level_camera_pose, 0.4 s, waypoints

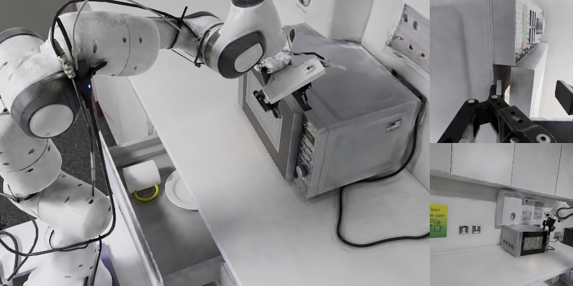R 183 831 993, 34 93 12, -87 36 -34, 64. Camera 1080, 0 69 72, 100 0 0
R546708498534593512413536466064

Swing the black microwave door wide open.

R544714498535593513413537467065
